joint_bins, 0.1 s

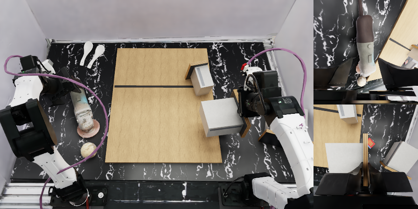R joints 9 61 58 -51 0 0, 260 -273 184, 60 7 -80, 14 -99 1, 13. L joints 23 101 74 -40 23 -10, 373 383 93, 49 -22 -84, 36 -83 42, 86. Camera -185 28 953, 51 0 -86, 0 -100 0

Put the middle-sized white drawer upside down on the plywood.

132 131 128 129 121 119 0 128 128 128 128 128 128 241
